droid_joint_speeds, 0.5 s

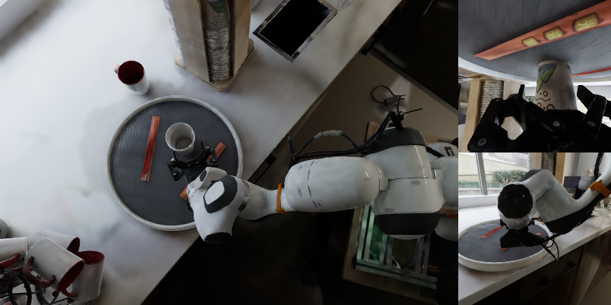R joints 20 30 -5 -104 -78 124 126, 718 29 74, 49 -72 -48, 82 57 -1, 85. Camera 524 262 1131, 6 -23 -97, -97 -26 0

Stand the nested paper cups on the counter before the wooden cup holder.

[-0.02, 0.02, 0.00, 0.03, -0.01, 0.01, -0.02, 0.08]
